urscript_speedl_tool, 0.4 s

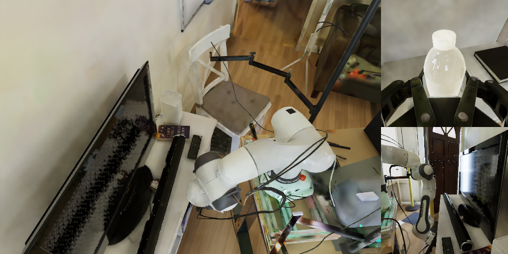R -71 1398 665, -74 39 54, 59 0 81, 62. Camera 1223, 0 79 62, 100 0 0

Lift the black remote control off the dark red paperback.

speedl(in_tool([-0.002, 0.000, -0.002, 0.01, -0.01, 0.00]), a=5)
rq_move(0)
